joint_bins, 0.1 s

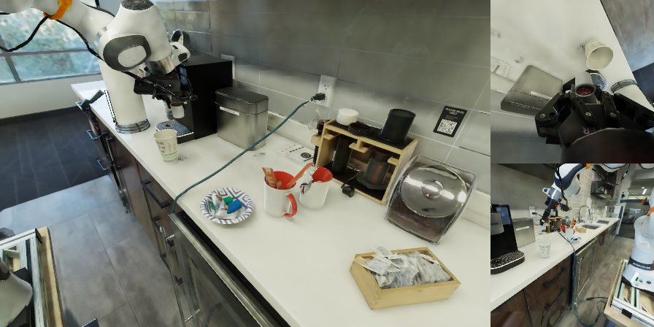R joints 24 -1 -5 -125 24 149 -47, 594 232 226, 34 35 -87, -73 69 -1, 49. Camera 256 -573 510, 54 66 -53, 78 -62 2

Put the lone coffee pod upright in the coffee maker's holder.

129 127 134 134 115 125 154 86
